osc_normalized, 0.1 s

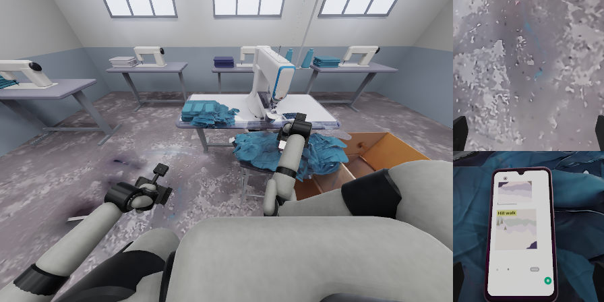R 584 -282 84, 64 -33 -69, -45 -89 1, 89. L 341 367 0, 54 19 -82, -23 -91 -36, 89. Base. Camera 67 60 520, 70 0 -71, 0 -100 0

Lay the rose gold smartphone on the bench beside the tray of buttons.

[0.042, -0.006, -0.025, -0.003, 0.015, 0.007, -0.98, 0.000, 0.000, 0.000, 0.000, 0.000, 0.000, -0.98, 0.003, 0.000, 0.000]
